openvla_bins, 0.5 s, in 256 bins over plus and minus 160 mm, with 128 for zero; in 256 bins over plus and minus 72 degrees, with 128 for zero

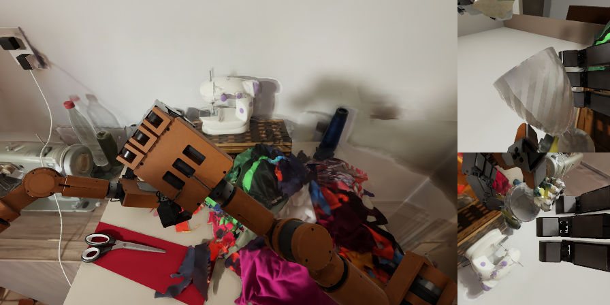R -148 9 498, -10 -1 100, 2 100 2, 18, tips -133 -55 129, -141 -97 114, -91 -103 116, -70 -128 104. L -199 -4 679, 15 -99 -1, 97 15 -16, 47, tips -129 47 139, -160 128 117, -130 152 119, -94 164 107. Base. Camera 679, -1 -71 -70

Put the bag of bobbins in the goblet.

115 112 146 131 132 130 37 128 128 128 128 128 128 128 128 128 128 128 128 128 128 128 128 128 128 94 128 128 128 128 128 128 128 128 128 128 128 128 128 128 128
